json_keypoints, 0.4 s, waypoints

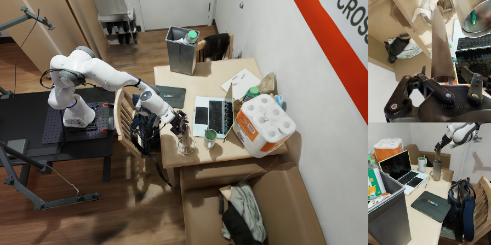R 701 -289 268, 59 -25 -77, 40 92 0, 80. Camera 608 -884 1504, 6 46 -89, 99 -13 1
{"arm": {"points": [630.3, -258.3, 359.9, 681.5, -334.5, 267.8, 721.2, -242.6, 268.2]}}

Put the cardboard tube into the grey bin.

{"arm": {"points": [627.9, -257.0, 358.9, 679.0, -333.2, 266.8, 718.7, -241.4, 267.2]}}
